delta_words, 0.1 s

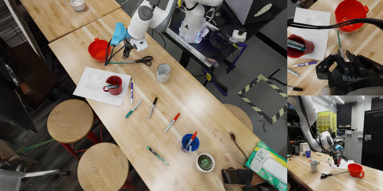R -111 871 713, -34 94 8, 16 -2 99, 31. Camera 962, 0 89 46, 100 0 0

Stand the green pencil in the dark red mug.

R left 26 down 20 near 1 ccw 6 tipleft 9 close 1
